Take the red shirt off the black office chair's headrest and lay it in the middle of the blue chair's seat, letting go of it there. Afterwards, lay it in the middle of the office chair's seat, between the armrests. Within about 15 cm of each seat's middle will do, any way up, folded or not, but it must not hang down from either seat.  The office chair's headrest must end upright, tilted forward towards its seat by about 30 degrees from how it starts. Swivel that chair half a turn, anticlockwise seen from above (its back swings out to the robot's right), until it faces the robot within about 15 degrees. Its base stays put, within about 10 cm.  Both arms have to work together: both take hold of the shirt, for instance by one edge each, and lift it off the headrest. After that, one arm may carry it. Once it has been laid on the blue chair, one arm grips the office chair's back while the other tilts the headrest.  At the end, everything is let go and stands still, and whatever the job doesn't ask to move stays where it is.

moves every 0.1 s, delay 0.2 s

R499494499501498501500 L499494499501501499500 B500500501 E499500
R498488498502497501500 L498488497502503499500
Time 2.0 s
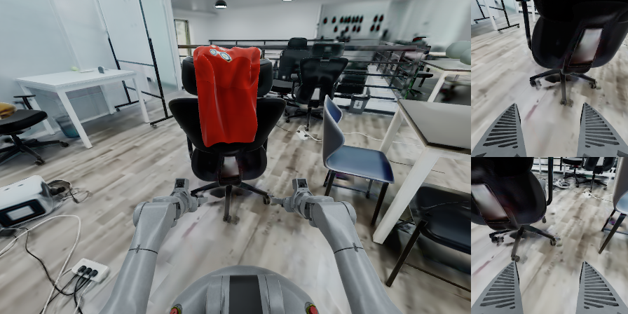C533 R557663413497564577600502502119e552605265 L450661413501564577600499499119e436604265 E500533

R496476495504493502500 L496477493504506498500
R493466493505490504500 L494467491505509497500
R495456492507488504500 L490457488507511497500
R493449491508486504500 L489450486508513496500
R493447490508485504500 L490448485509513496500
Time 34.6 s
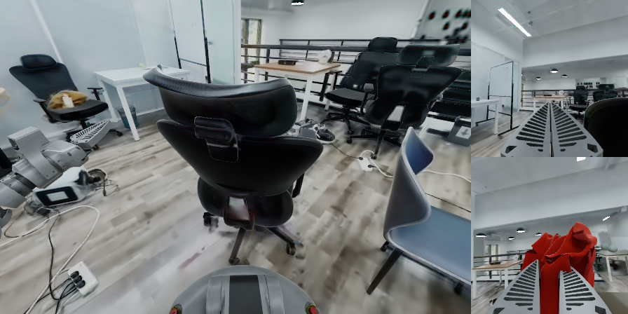C531 R689509345557479580582509444036e602589242 L398554398541478588591500458000e398585245 E500533

B518489508
B518488508
B518488508
B518488508
B518488509
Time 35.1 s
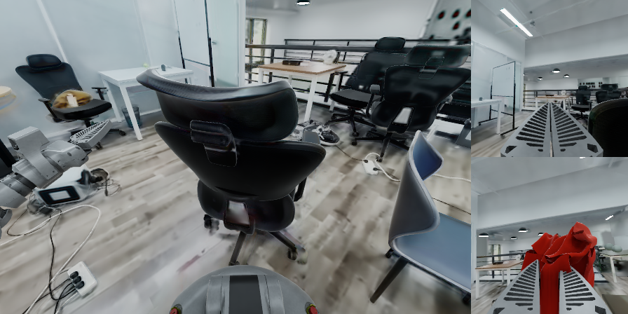C532 R690508350555479581583509446036e605589245 L398554397540478589591500459000e401584244 E500533

B518488509
B518488509
B518488509
B519488508
B519488508
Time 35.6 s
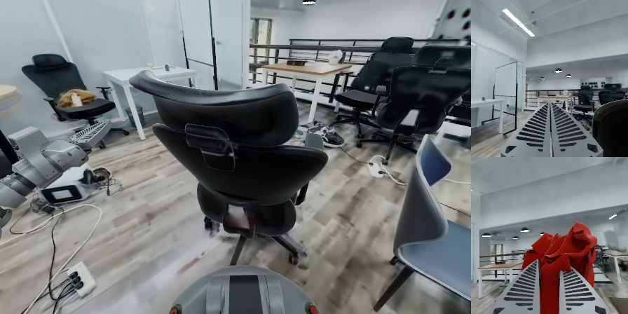C533 R690511348555479581583509445036e605592244 L398557395540478589591500459000e400587243 E500533

B519488508
B514491506
B509493504
B505495502
hold
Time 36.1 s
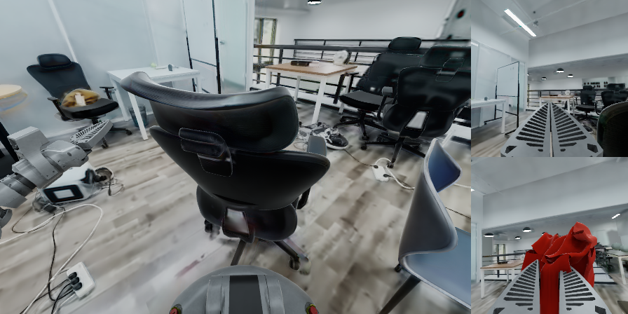C532 R692512348555479581583509445036e606593243 L400558395540478589591500459000e402588242 E500533

hold
hold
hold
E389515
E389515
E435507
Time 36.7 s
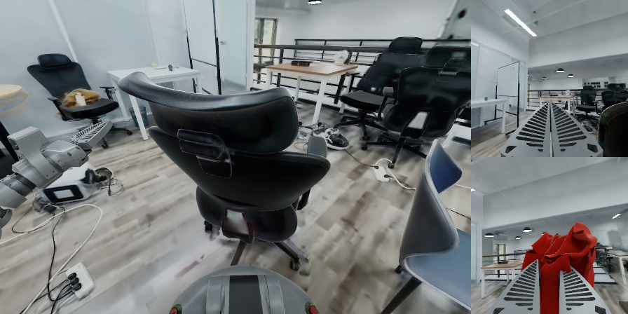C532 R692512347555479581583509445036e606593242 L399558395540478589591500459000e402588242 E496533

E486502
hold
hold
R501504499499500501490 L501500500
R502508499 L501500501
R505512498498501501490 L502501501
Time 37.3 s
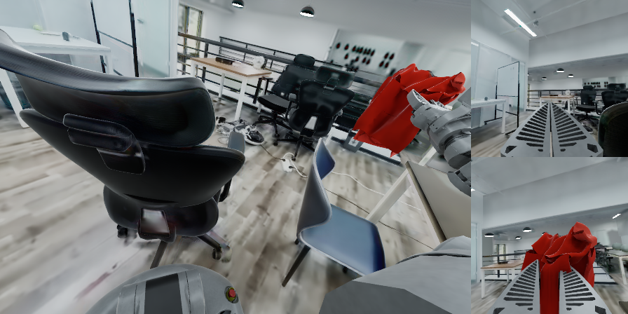C532 R648515398528480594596510473036e599595272 L356560355511478597599500489000e405590210 E478535

R506514497498502501490 L502501501
R506516497 L502501501
R505514498498502501490 L502501501
R503515499 L502501501
R504516498498501501490 L502502501
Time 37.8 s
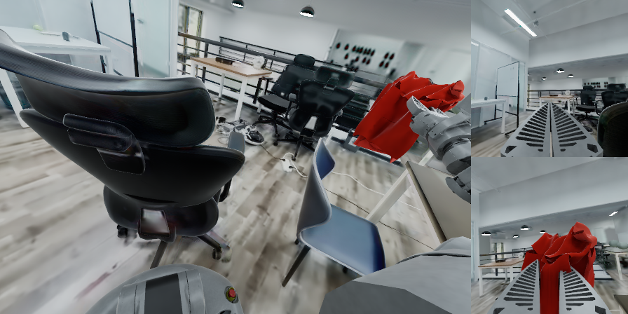C532 R651520397531482593595511471036e597597270 L356560355511478597599500489000e405591210 E478535

R505517498498501502490 L502502501
R505516498 L502501501
R505516498498501501490 L502501501
R505516498497501501490 L502501501
R505517498497502501490 L502501501
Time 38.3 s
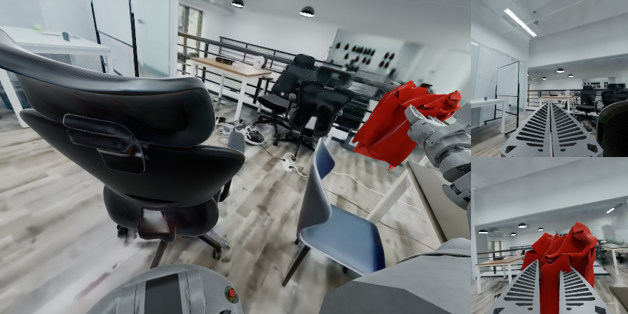C532 R654527396533485593594512469036e595598268 L357561355511478597599500489000e405591210 E478535

R506517497498502502490 L503502501
R505517497 L503502501
R505515497498501501490 L502501501
R505517498497501501490 L502501501
R506517498498502501490 L502501501
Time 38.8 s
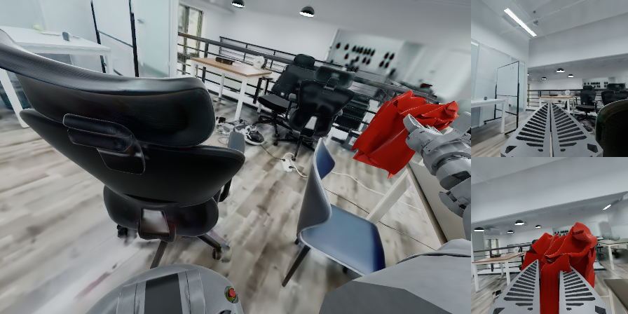C532 R656533395535488593593513467036e593600265 L358562355511478597599500489000e406591210 E478535

R507518497498502502490 L502501501500501500500
R506517497498501502490 L502501501
R506516497498501501490 L502501501
R506516497498502501490 L502501501
R505516498 L502501501
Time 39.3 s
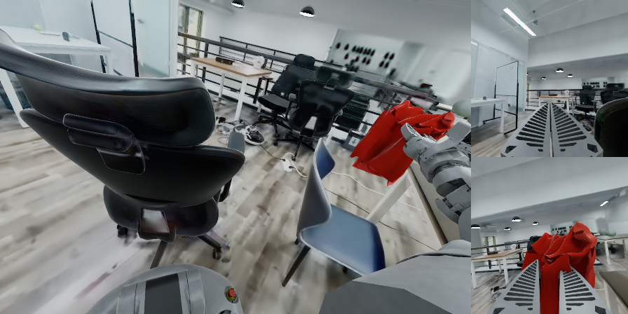C532 R659540393537491592592514464036e592601263 L359562356512478597599500488000e406592210 E478535

R506516498498501502490 L502501501
R505517498498501502490 L502502501
R505516497498501501490 L502502501
R506517497498502501490 L502501501
R505517498498501501490e494503499 L502501501
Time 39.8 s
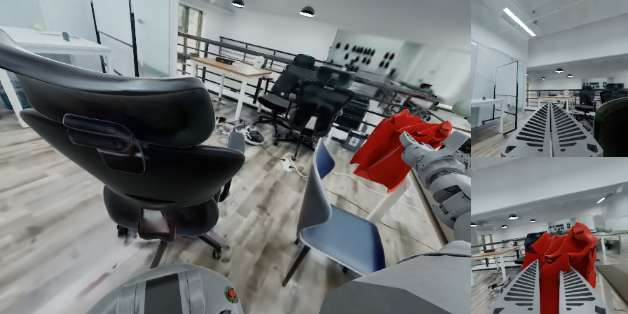C532 R661547392540495592591515462036e590602261 L360563356512478597599500488000e406592210 E478535

R505517497498501502490 L503501501
R505516497498501502490 L503501501
R506515497498502501490 L502502501
R506515497498502501490 L502502501
R505516497498501502490 L502502500
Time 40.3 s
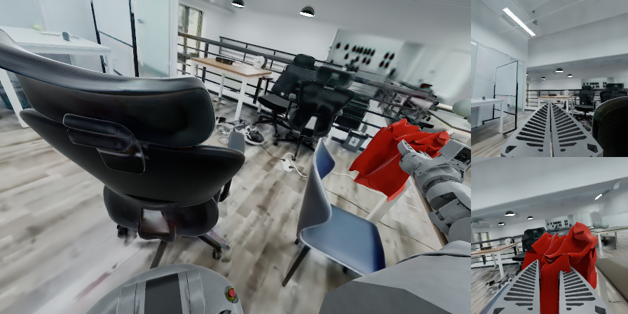C532 R664554391542498591590516459036e587603260 L361563356512478597599500488000e407592210 E478535

R506517497498501502490 L502501501
R506517497498502502490 L502501501
R505515498 L502501501
R505516498499501502490 L502501501
R504517498499501503490 L502501501
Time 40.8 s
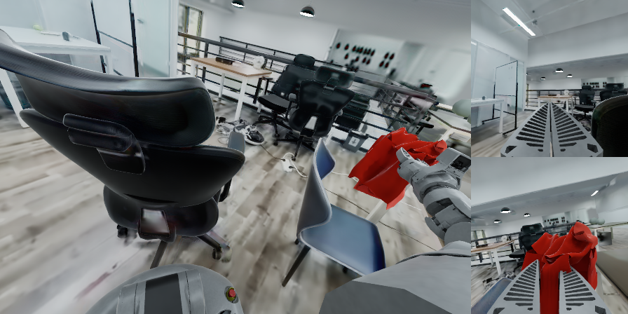C532 R666561390544501590588518457036e585603258 L361564357512478597599500488000e407593210 E478535

R503517499498501503490 L502502501
R503516499499502503490 L502502501
R503516499499502503490 L502501501
R503516499499502504490 L502501501
R503516499500502505490 L503501501
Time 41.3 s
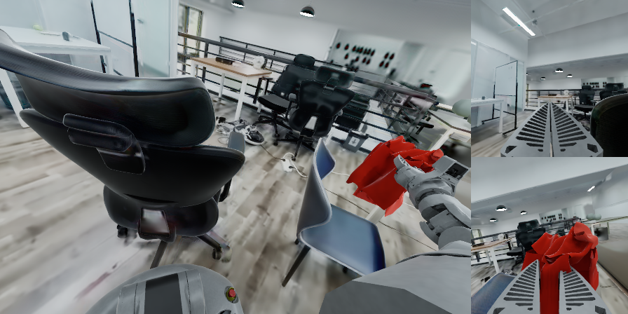C532 R668569389546505589586521454036e583604259 L362564357512478597599500488000e408593210 E478535

R501517501500501506490 L502501501
R501517501500502506490 L502501501
R501516500500502505490 L502502501
R500517501500501505490 L502502500
R501517501500501506490 L502501500
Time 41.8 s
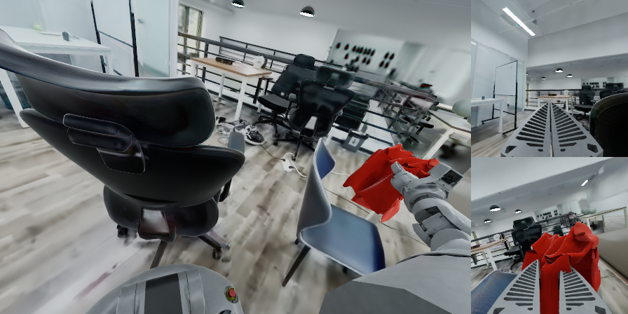C532 R669575389548509587583528452036e580605260 L363565357512478597599500488000e408593210 E478535

R501516501500502506490 L502501501
R501517500500502506490 L502501501
R499517501500501506490 L502501501500501500500
R500517501500502505490 L502501501
R501517501500502505490 L502501501
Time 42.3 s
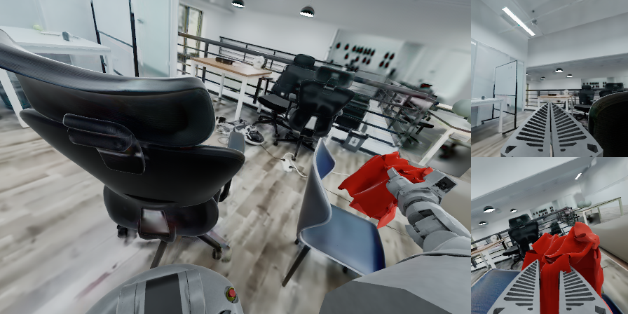C532 R670583390550513586578536449036e576607263 L364566357512478597599500487000e408593209 E478535

R501517501500502506490 L502501501
R501516500500502506490 L502501501
R501516500500502506490 L502501501
R501517500500502506490 L502501501
R501517500501502506490 L503501501
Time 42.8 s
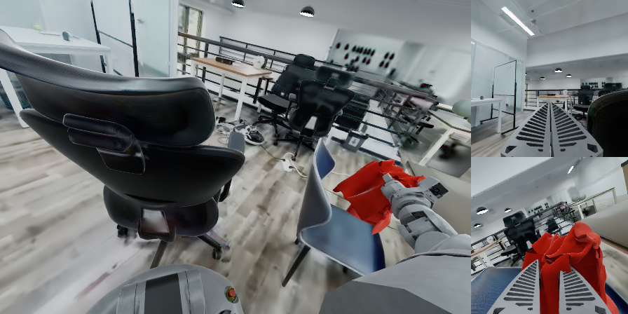C532 R671590390551517584573543447036e573607265 L365566358513478597599500487000e409594210 E478535

R501517500501502506490 L503502501
R502516500500502506490 L502502501
R502515500500502505490 L502501501
R501516500500501505490 L502501501
R501516500500502506490 L502501501
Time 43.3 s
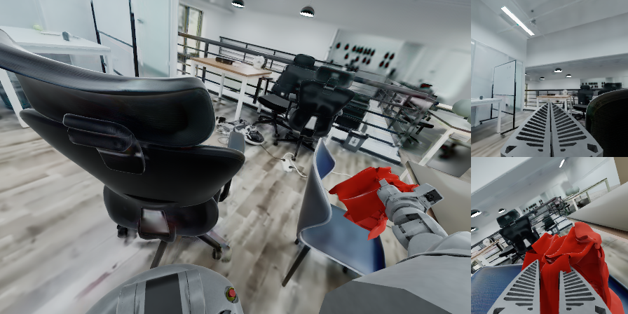C532 R671598390552521583567550445036e569608268 L366567358513478597599500487000e409594210 E478535

R502516499500502506490e492500510 L502501501
R501517500501502506490 L502501501
R500516501501501505490 L502501500
R501515501501502506490 L502502500
R502514501501502506490 L502502501
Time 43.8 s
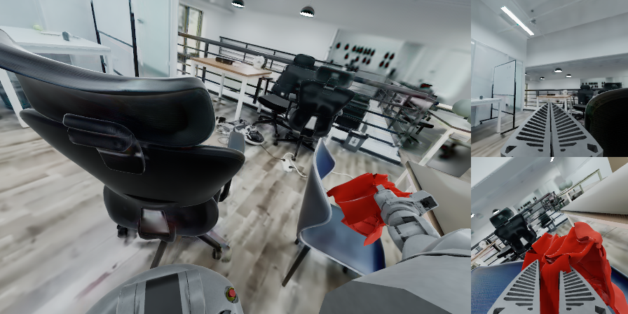C532 R672605390552526582561556444036e567608272 L366567358513478597599500487000e409594210 E478535

R501515502501502507490 L502501501
R501516501501503507490 L502501501
R500515501501502506490 L502501501
R502515501501502506490 L501501501
R503515501501503507490 L502501501
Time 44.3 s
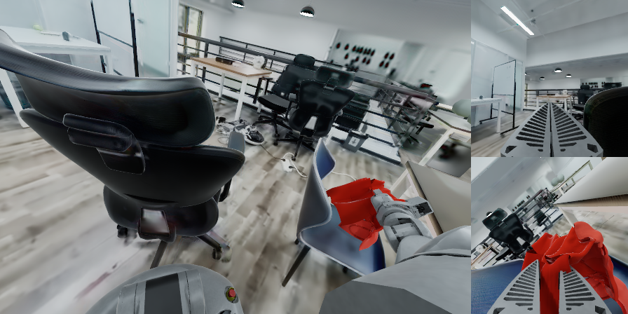C532 R673612391552530580552563443036e564607276 L367568359513478597599500487000e410595209 E478535

R502515502502504508490 L502502501
R502515503502504508490 L502501500
R502513502502503507490 L501501500
R502512502502503507490 L502501501
R503514502502503507490 L502502501
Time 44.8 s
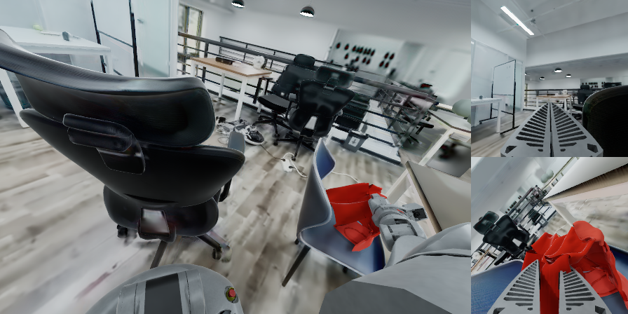C532 R674619392553534578541571442036e562606281 L368568359513478597599500487000e410595209 E478535

R502515503503504508490 L502501501
R503516502502504508490 L502501501
R501513502502503507490 L502501500500501500500
R502512502502503507490 L502501500
R503513503502503508490 L501501501
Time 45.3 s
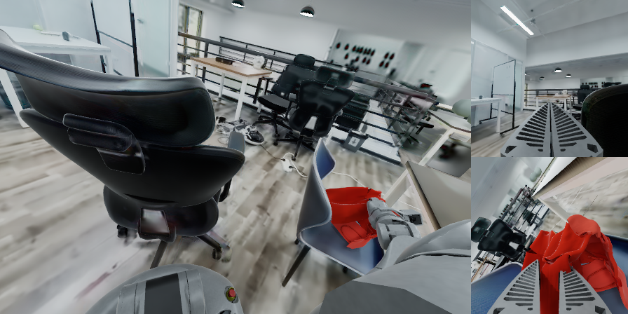C532 R676626393553538576528577442036e561605287 L369569359513478597599500487000e411595210 E478535

R503514503502504508490 L502501501
R502514503503504508490 L502501501
R501511503503503506490
R501513503502503506490 L501501501
R502514502502503508490 L501502501
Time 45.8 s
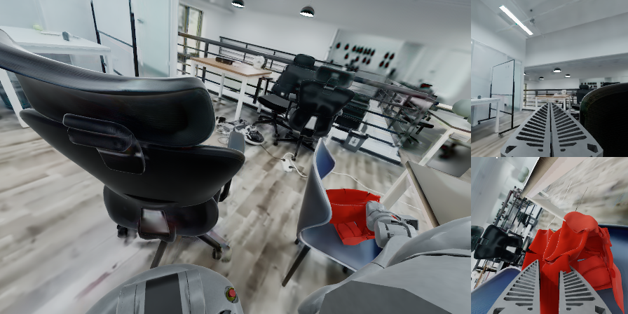C532 R678632394553541574515582444036e561603292 L370569359514478597599500486000e411595210 E478535

R503514502502503508490 L502502501
R502513504502503507490 L502502501
R501511503502503506490
R502511502502503506490 L501501500
R502513502502503506490 L502501501
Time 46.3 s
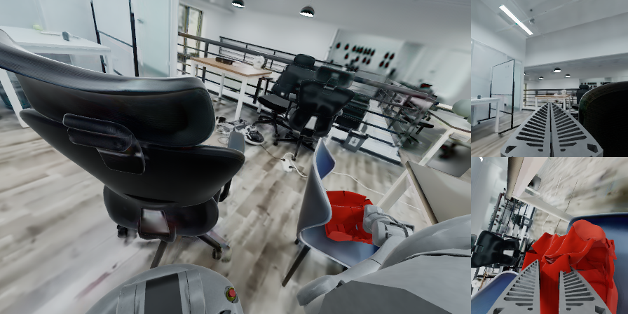C532 R679639395551545573501585447036e561601296 L371570360514478597599500486000e411595210 E478535

R501514502502503506490 L502501501
R501514501502503506490 L502501501
R501511501501502505490 L502501500
R501512501501502504490 L502501500
R500513500501502504490 L502501501
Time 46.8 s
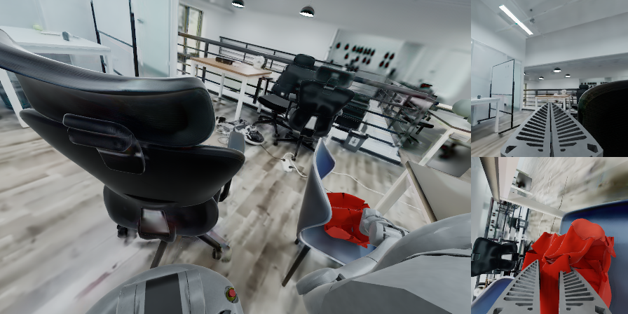C532 R680646395550548572491586449036e562599300 L372570360514478597599500486000e412596210 E478535

R500514500501502505490 L502501501
R500514501501503505490 L502501501
R500511501501502503490 L502501501
R500511500501502503490
R501511499501502503490 L501501500
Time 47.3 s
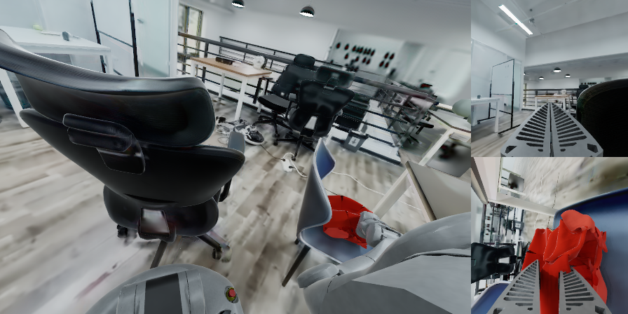C532 R679652396549551571483585451036e563598301 L372571360514478597599500486000e412596210 E478535

R500511500501502503490 L502501500
R500510501501502503490 L502501501
R500509501501501503490
R501507500 L501501501501500499500
R501505500501501501490
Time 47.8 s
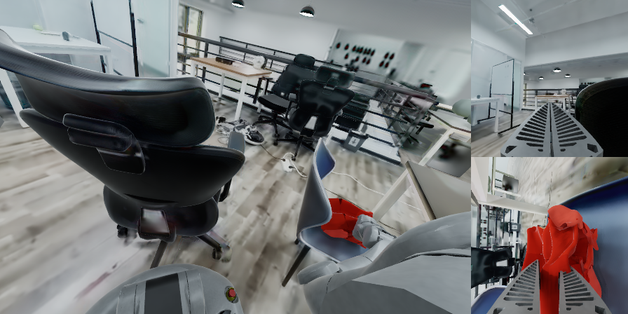C532 R680658395549553570477585452036e563598303 L373571361514478597599500486000e413596210 E478535

R500505500501501502490
R500506500 L500500500
R500506500500501502490
R500505500 L500501500
R500505500501501501490 L501501500
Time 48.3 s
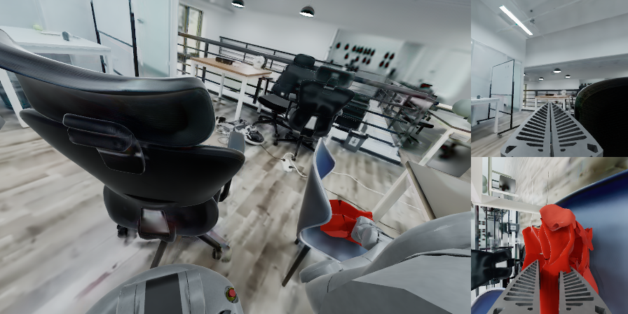C532 R680661395548553569474585453036e564597303 L373572361513477596599499486000e413597210 E478535

R500506500501501501490
R500505499500501502490
R500504499 L501500501
R500505500500501502490 L502501501
R500504500
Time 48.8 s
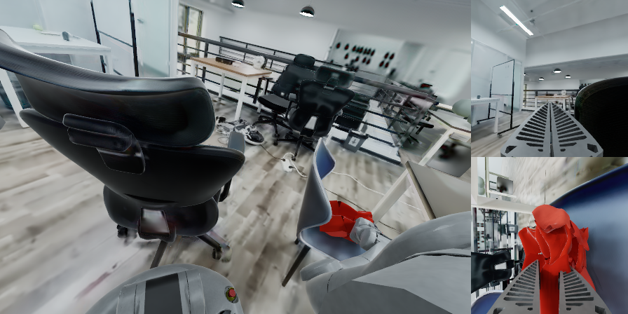C532 R680663395548554569472584454036e565597304 L374572361513477596599499486000e413597210 E478535

R500504500
R500505500501501501490
R500505500
R501504500501501501490 L501501500
R501502500
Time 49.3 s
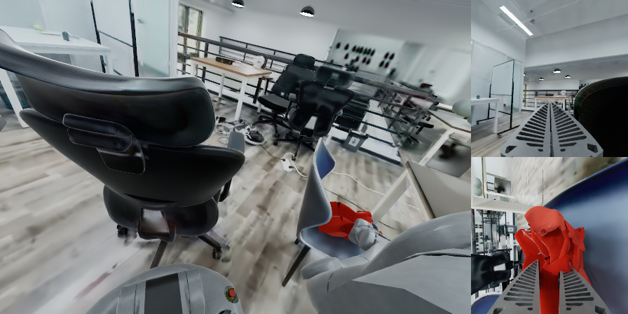C532 R679665395548555569469584455036e565596304 L374572361513477596599499486000e413597210 E478535

hold
hold
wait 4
R500500500500500500540 L501500503
R500500500500500500540 L502499506
R500500499500500500540 L504496509500501501500
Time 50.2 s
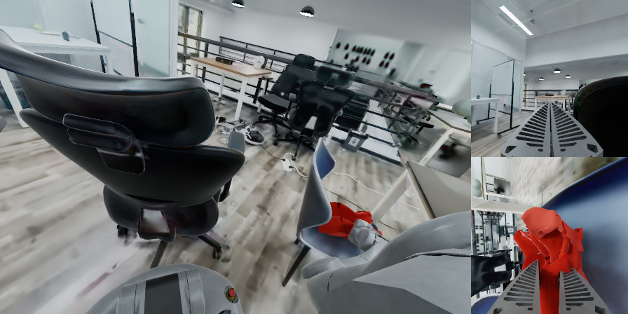C532 R680666395548554569469584456054e565596304 L375572362513477596599499486000e413597211 E478535

R499501499499500500517 L505495512
R499501499499500500508 L504497512
R498502499 L504498512
R498502499 L506497512
R498502499 L507496512
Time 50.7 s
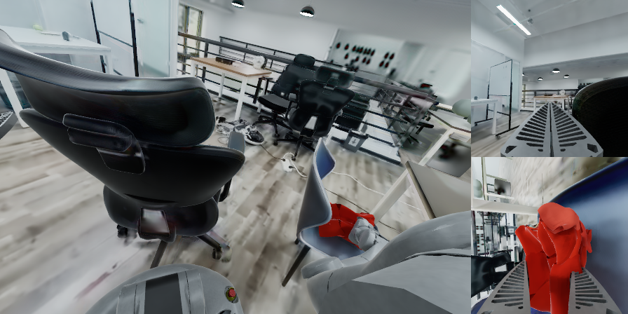C532 R680665395548554569469584456082e565596304 L377571366515477596599500485000e413597213 E478535

L504497508
R497501497 L505497505
R496500495 L509497506
R494500492 L511498503500499500500
R492501488 L509501499
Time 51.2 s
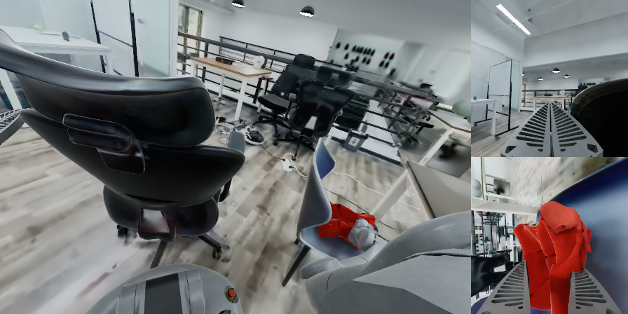C532 R679665394548555568469584455082e563597303 L381569371514477596599500486000e413598215 E478535

R492502487 L508502498
R492501488 L507502497499499500500
R492500487 L509502497
R491500486 L510502497
R491500486 L510502498500500499500
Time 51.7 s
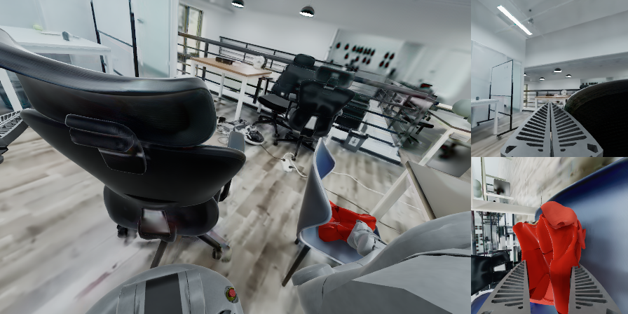C532 R675665389548555568469584455082e559599301 L384569369512477597599501488000e416599213 E478535

R492500487 L509502498
R492498488500498499500 L512502496500500500500
R493495488500498498500 L514502495
R493494487499498498500 L515502495500500500500
R495495490 L512502497
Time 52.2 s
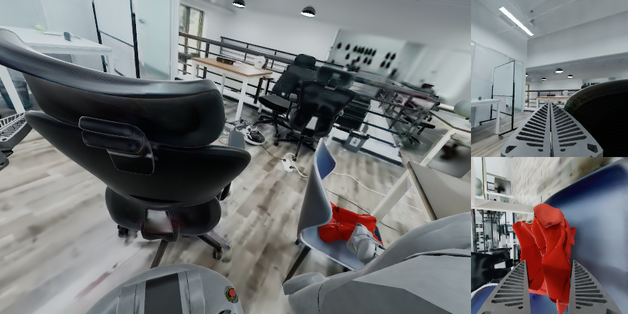C532 R670664383548554569471584454082e554601297 L389569367510477597599500489000e419600209 E478535

R497493493500498497500 L513502497
R498489495500497496500 L514501495
R498487497499496496500 L517501495500502500500
R498486498499496496500 L518501495500503499500
R497486497499496496500 L518501495
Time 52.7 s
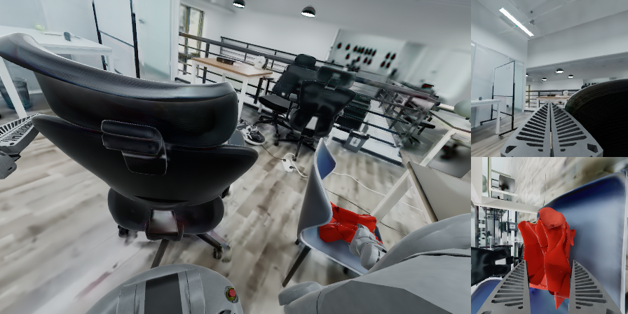C532 R669660380548553570476585452082e552602293 L394569365510477597599501489000e422600206 E478535

R497487497500496496500 L516501495500503500500
R498488497500496496500 L516501496500503500500
R498487498499496496500 L516500495501503500500
R498486499499496496500 L517500495501504499500
R498486499500496496500 L518500496500504499500
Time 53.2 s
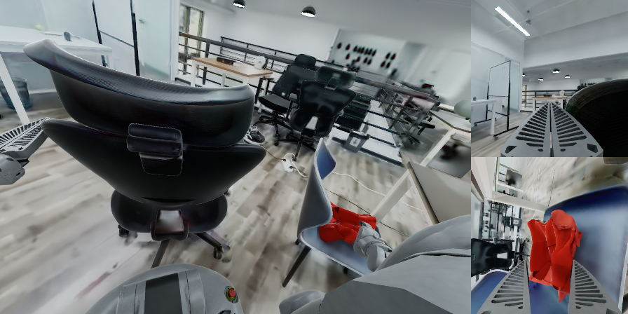C532 R668653379547551572485585450082e552604290 L401569363514476596599501486000e424600203 E478535

R498487499500496496500 L517500496500504500500
R498486499500496496500 L517501496500504500500
R498486499500496495500 L516501496500504500500
R499486499500496495500 L517500495500504500500
R498487499500496496500 L517500496500504500500
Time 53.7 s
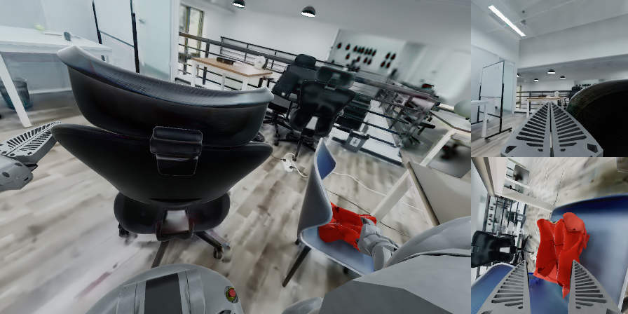C532 R668647378546548575494585448082e553605287 L408569360519476595598500480000e426600201 E478535

R498485500500496496500 L517500496500504499500
R499484500500496496500 L517500496500504499500
R499485500501496496500 L517500496500504500500
R499486499501497496500 L516500496501504500500
R499485500501497495500 L516500496501504500500
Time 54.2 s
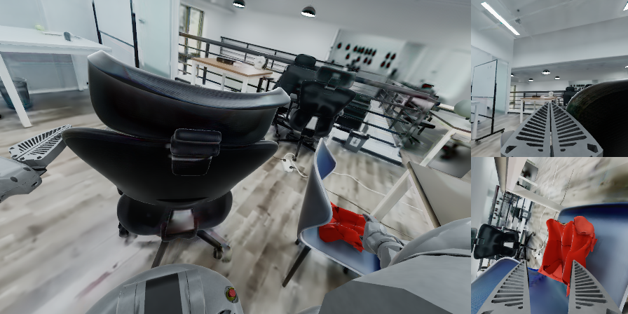C532 R667641378544546577503585448082e554606284 L416569359525476594597500475000e426600199 E478535

R498490501500497497500 L510500497500503499500
R498492500500497497493 L510500498500503499500
R499488500502497496493 L514501498500503500500
R498485500502496496495 L518501497500504500500
R497487499501496496500 L517500497500505500500
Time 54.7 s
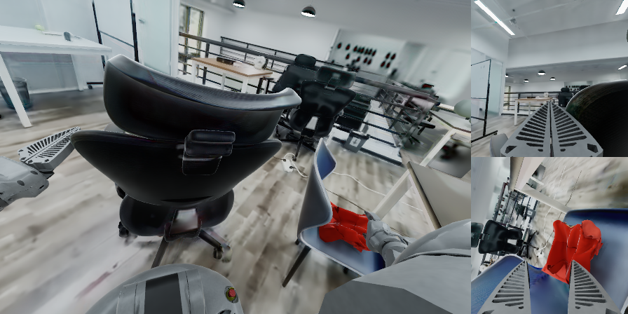C532 R667636378543542580510586449075e556606281 L421569357529475592595500470000e427600199 E478535

R498485500502496496500 L516500498500504500500
R498485500502496496500 L516500498500504500500
R498485500502496496500 L517500497500504500500
R499489500501497497500 L510501498
R499490500501497497493 L510501499499503500500
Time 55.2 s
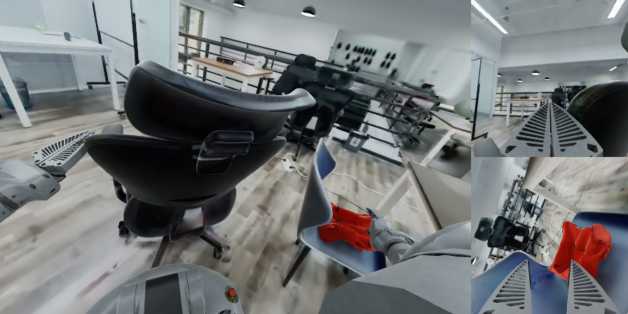C532 R665630377541538583518586452075e558607278 L429569356535475590593500464000e427600198 E478535

R499486501502497496493 L513500498499503500500
R498485501502496496500 L517500498500504500500e503502501
R497485501502496496500 L518500498500504500500
R498485500502496496500 L516500499500504500500
R498485500502496495500 L515501499500504500500
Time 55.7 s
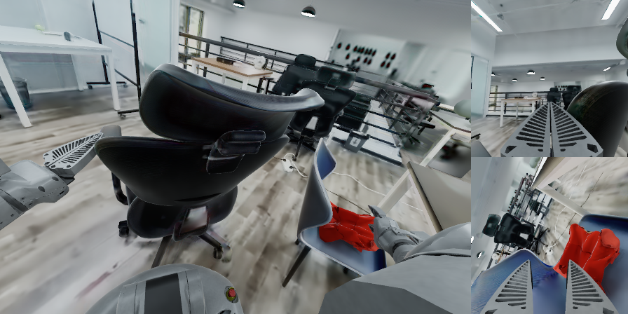C532 R665624377538534586526585455068e560608274 L436569355540475588591500459000e427600198 E478535

R497485500502496495500 L516501498500504500500
R498491500501497497500 L510501499
R498491501501497497493 L510500499500502500500
R497487501502496497493 L514500499500503500500
R497486500502496496500 L517500499500504500500
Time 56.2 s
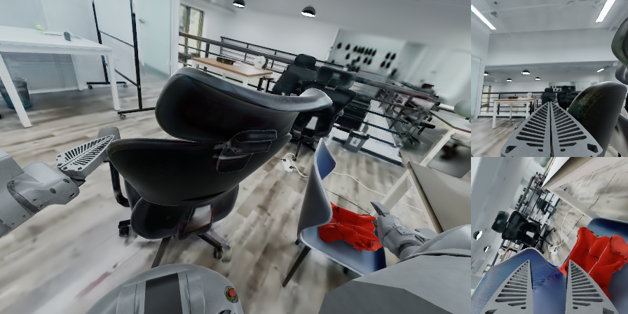C532 R664619377536529588533585458065e563608271 L442569355543475587589500455000e427600199 E478535

R498486500502496496500 L516501499500504500500
R499486499502496496500 L515501500500504500500
R498486500502496496500 L516500500500504500500
R498487499502497496500 L515501500499504500500
R498492499501498497500e506500489 L510501500
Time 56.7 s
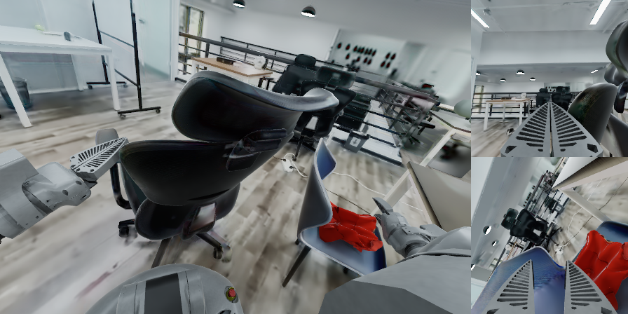C532 R663613378532524592540584464061e566608268 L450569354548474584587500450000e427600200 E478535

R498491500501497497493e507500489 L510501500500503501500
R499487499501497496493 L513500501500503501500
R498486500502496496500 L516501501500504500500
R497486500502496496500 L516501501500504500500
R498488499501496496500 L515501501500504500500
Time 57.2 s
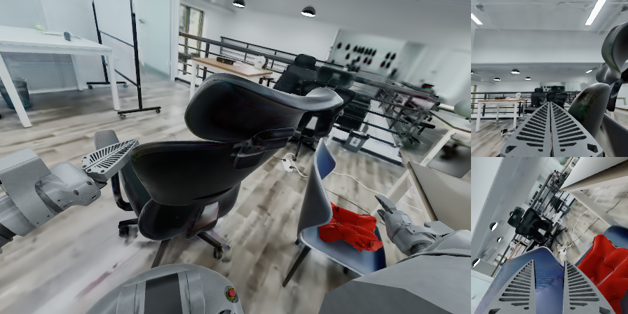C532 R663608378529520594547582468054e569608264 L456569354553475581584500446000e427601201 E478535

R498487500501496496500 L514501501499504500500
R498487499502496496500 L514502501499504500500
R499491499501498497500 L510501501
R500492499501498497493 L511501501
R499488499501497496493 L513502502500502500500
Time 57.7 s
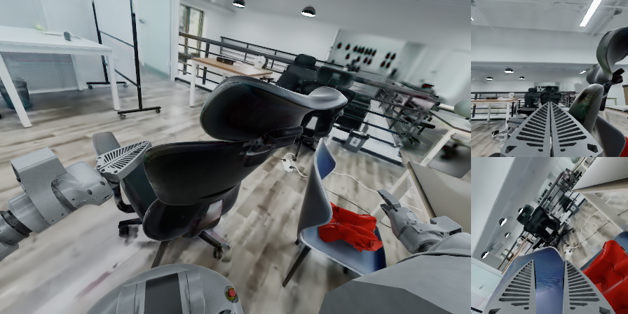C532 R661597382522516596554580474054e576601264 L463563354555475580582500443000e430595202 E478535

R498486499502496496500 L515501501500503500500
R498486500502496496500 L514501501500504500500
R499487500501497496500 L514501502500504500500
R499486499502497496500 L515502502499503500500
R498486499502496496500 L515502502499503501500
